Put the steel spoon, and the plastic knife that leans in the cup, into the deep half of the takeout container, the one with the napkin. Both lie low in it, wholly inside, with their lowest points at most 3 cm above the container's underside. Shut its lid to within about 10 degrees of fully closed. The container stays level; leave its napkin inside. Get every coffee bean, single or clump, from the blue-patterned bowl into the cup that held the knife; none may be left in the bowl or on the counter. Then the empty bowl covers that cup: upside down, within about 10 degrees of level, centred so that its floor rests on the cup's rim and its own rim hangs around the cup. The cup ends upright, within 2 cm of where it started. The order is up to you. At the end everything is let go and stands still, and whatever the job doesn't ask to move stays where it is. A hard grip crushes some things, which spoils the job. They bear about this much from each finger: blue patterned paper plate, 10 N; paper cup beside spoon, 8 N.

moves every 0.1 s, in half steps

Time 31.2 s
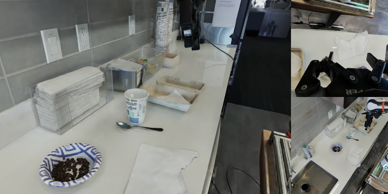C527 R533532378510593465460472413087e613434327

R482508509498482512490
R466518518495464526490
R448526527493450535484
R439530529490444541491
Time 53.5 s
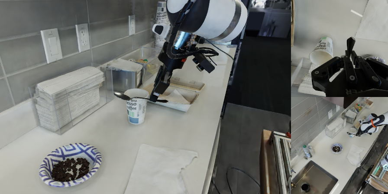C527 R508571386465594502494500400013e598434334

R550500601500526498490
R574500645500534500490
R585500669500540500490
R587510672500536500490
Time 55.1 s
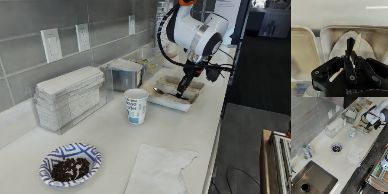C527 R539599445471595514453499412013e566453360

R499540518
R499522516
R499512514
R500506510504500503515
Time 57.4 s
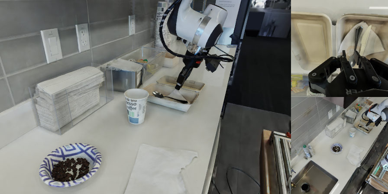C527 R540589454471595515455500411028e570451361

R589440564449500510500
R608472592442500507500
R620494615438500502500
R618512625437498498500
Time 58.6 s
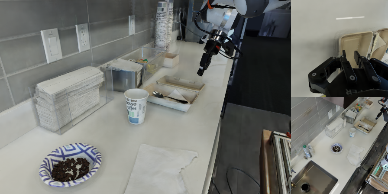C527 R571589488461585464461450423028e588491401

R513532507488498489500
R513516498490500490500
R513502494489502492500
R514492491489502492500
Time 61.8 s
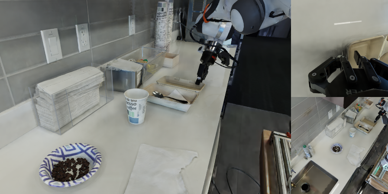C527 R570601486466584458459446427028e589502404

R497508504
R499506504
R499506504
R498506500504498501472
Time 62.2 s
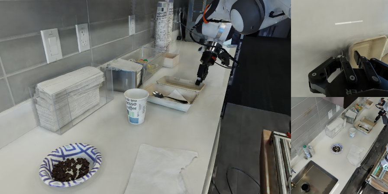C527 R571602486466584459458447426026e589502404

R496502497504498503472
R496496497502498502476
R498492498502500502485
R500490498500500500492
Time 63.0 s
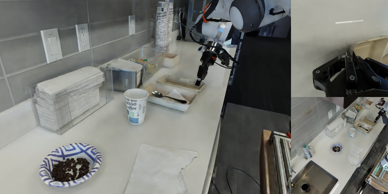C527 R570602486465585460459448425007e588500403

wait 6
R500494500502500498493
R502488502507500495493
R502476502516500491493
R502466502523500488493
R498446498534502484493
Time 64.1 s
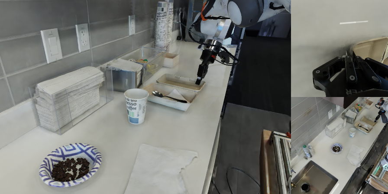C527 R571600488469589466458455421007e584494400

R500434492541502479493
R498426481545502476493
R496424467546500474493
R495426454546500474493
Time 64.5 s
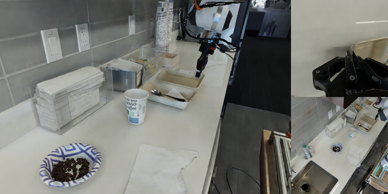C527 R570590491481598489453481414007e573478389

R494428448545500476493
R493432444545498476493
R491432441545498476493
R489434439545498476493
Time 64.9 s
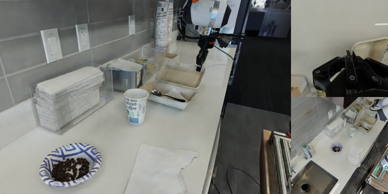C527 R569581488494599514453510412007e566463373

R484436438547500477493
R480438437547500477493
R476442436547500479493
R471446437547500479493
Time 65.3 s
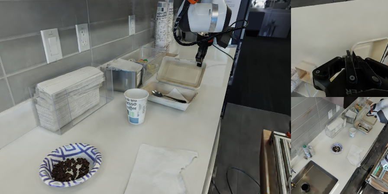C527 R567572481507592538456537418007e561455357

R469448439547498479493
R467452441547498479493
R466456443549498477493
R467460449552500475493
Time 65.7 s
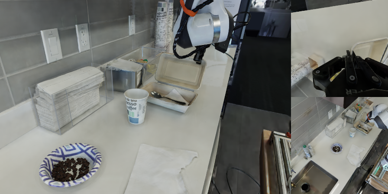C527 R563566471516580557461558429007e554454341

R470466457550500475493
R477472473543502478493
R479474484539502479493
R483476493534502482493
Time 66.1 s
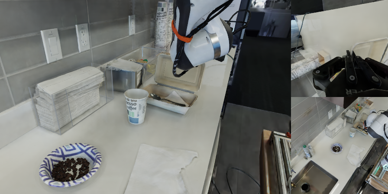C527 R560564464523567570468574440007e543463327

R482476497531500486493
R482478499527500489493
R482482499524500490493
R482484500520498494493
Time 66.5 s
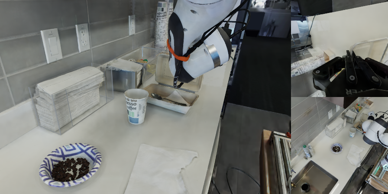C527 R559562461528558577472581449007e536473318

R480486500520498494493
R478488498520498494493
R478490498517498495493
R480494500515498497493
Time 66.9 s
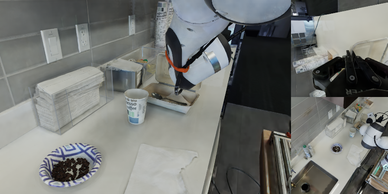C527 R559560460529552580475585454007e533480313

R481496502511498498493
R484500507506498501493
R484502507
R484502507
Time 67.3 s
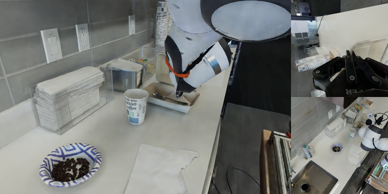C527 R559560459530549582477587456007e532483310

R482504509
R482504507
R484504507
R487506506
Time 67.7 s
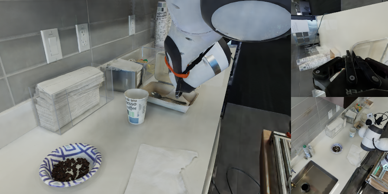C527 R557559460529549582476587457007e532483310

R491506506
R495506505
R499504504
R502502502
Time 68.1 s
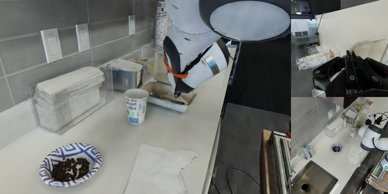C527 R556560460529549582476587457007e532483311

hold
hold
hold
hold
R500500498500500500523
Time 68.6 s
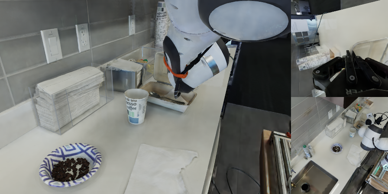C527 R557560461529549582476587457007e532483311

R500500498500500500523
R500500498500500500522
R500502498500500500513
hold
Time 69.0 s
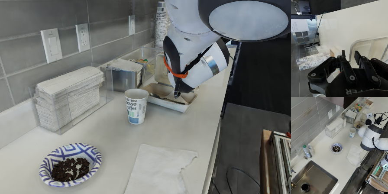C527 R556560461529549582476587457030e532483311

hold
hold
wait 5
R493500503485502505540
R486502508469502512540
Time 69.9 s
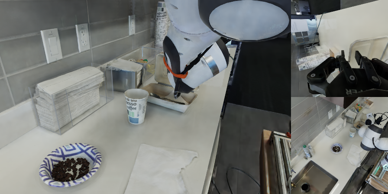C527 R556561460529550582475586456038e532482312

R478504510455504520540
R471504515444502524540
R466504516438502527536
R464506515435500528527
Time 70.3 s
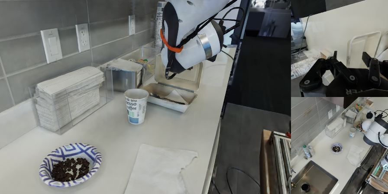C527 R554562462526568568465573441073e538470319

R463508513435498528519
R461510511438496527510
R460510508438494525500
R460512506438494525500
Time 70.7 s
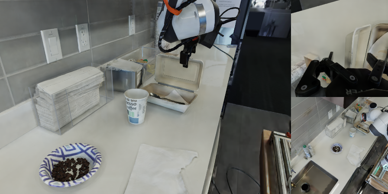C527 R550563465517587546455549425087e548458332

R456516504439494523500
R459518502439494523500
R461518503441494521500
R463520501441494519500
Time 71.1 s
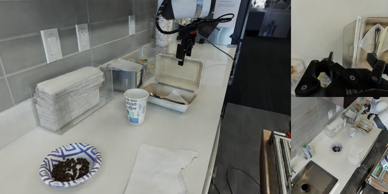C527 R545565467504598521451520416087e556454346

R464524499441494519500
R462530497439492519500
R464538497440492517500
R469548500440492515500
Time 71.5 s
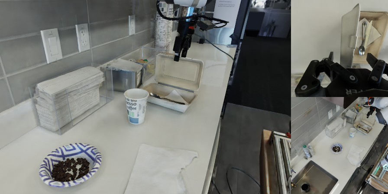C527 R540565468489599495451491413087e560457359

R474550485454492505500
R478550467468494496500
R473542442479494492500
R463528419485494491500
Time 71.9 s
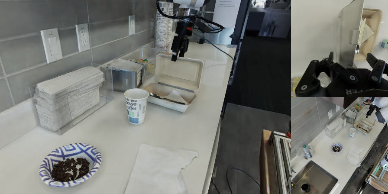C527 R537567468485598484453479414087e561461367

R460522403488496489500
R464522391488498489500
R473526387490500490500
R483534389492502490500
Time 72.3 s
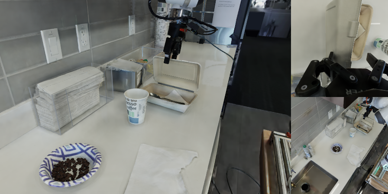C527 R527568458484597482456477413087e559459361

R490544392492502488500
R494552395492502488500
R504544415492502488500
R507548424492502488500
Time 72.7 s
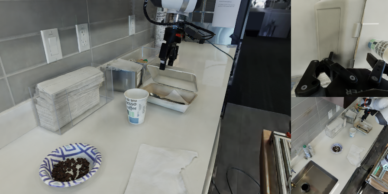C527 R523571449485597481456476413087e559456356

R507548432494502489500
R510546439494502489500
R507548442494502491500
R505546444494502491500
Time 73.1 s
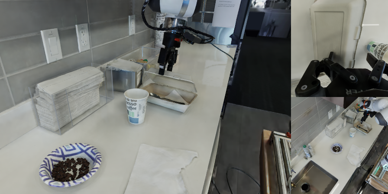C527 R522575445486597481456477413087e558455354

R504544448493504493500
R507538454493504493500
R508536457493504493500
R508536459493502493500
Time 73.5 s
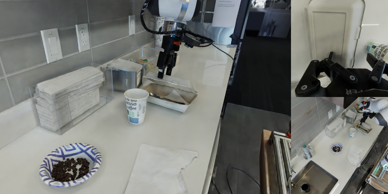C527 R521578442486597481455477413087e558456353

R508538459493502493500
R508538459494502491500
R508540459494502491500
R509536463494502491500
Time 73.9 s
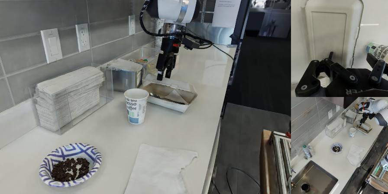C527 R521579441486597481456477414087e558456353

R511532465494502491500
R512530468494502491500
R514528470494502491500
R514528470494502491500
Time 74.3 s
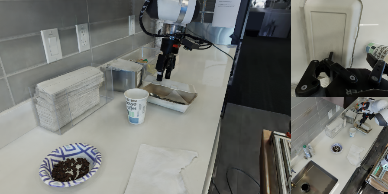C527 R520580440486597481456476414087e557456353

R514528470494502491500
R513526474496502491500
R509520483497502493500
R507512493
